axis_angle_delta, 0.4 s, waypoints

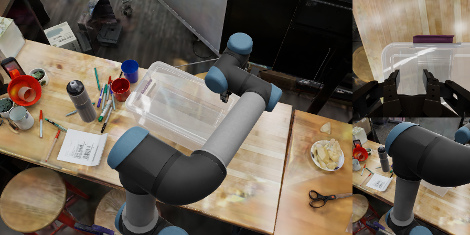R 576 -58 241, 0 -1 -100, -97 22 0, 40. Camera -116 -39 1270, 46 12 -88, 26 -97 0

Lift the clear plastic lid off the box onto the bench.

position: 5.2 5.5 0.8; rotation: 0.68 0.67 0.31 0.1; gripper: 5.8
